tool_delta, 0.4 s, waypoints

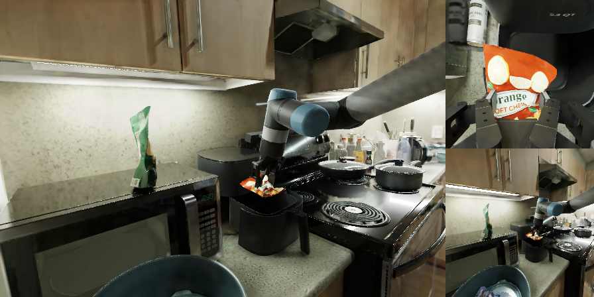R 128 225 693, -16 97 21, 78 0 63, 52. Camera 450, -1 14 99, 100 5 0

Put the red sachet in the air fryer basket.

R517563530500500500460
